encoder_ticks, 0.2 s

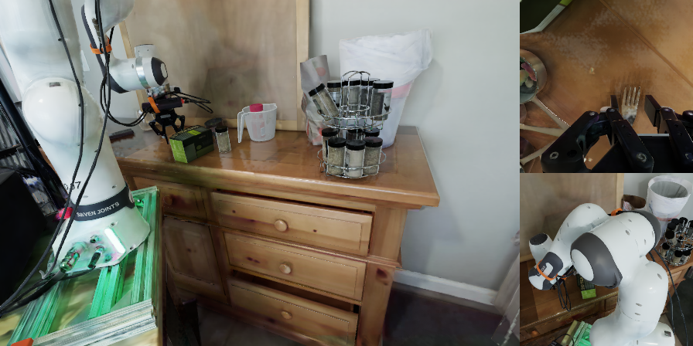R joints 21 9 47 -143 -14 150 -7, 170 447 25, 1 3 -100, -100 6 -1, 38. Camera 206 -599 347, 26 85 -46, 94 -34 -9
2283,2145,2584,420,1888,3754,1972,38

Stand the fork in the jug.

2291,2169,2570,415,1862,3786,1992,39
